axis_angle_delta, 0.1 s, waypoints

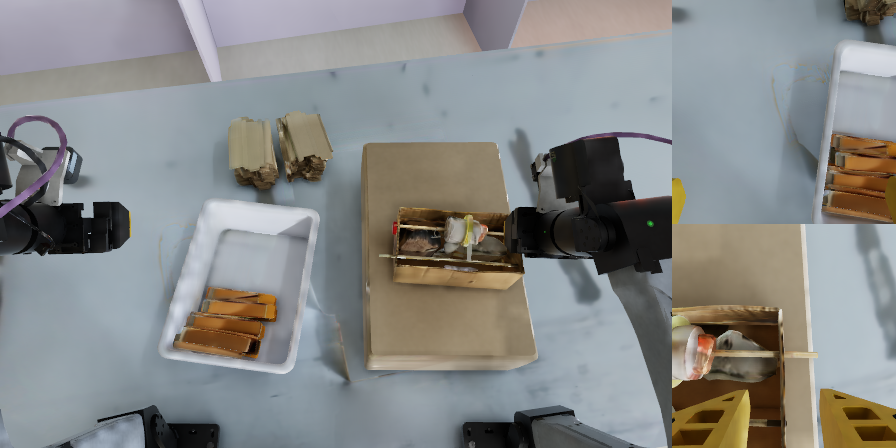R 284 -286 260, 42 -3 -91, -6 -100 0, 32. L 276 356 317, 48 1 -88, 1 -100 0, 93. Camera 3 -1 858, 45 1 -89, 0 -100 -1

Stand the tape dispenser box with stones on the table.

right position: -0.2 0.2 -1.7; rotation: 0.36 0.46 0.81 0.5; gripper: 3.2
